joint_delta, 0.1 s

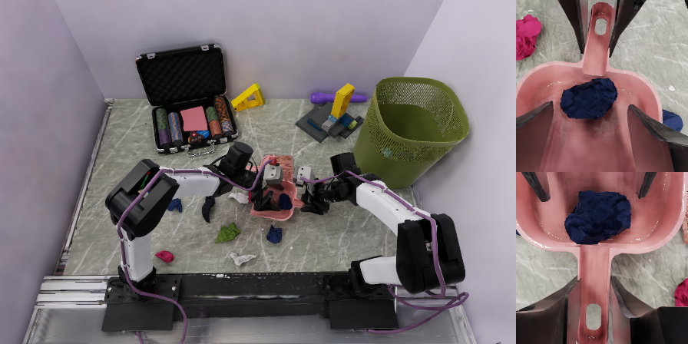R joints 13 76 39 -29 -41 -55, 233 -160 76, 16 71 -69, 97 -23 -1, 26. L joints -42 109 59 14 51 28, 251 -85 94, -15 -92 -36, -99 14 3, 69. Camera -180 9 947, 52 -3 -85, -2 -100 3

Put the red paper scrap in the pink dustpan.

R500500500500500500474 L528454484452517529501
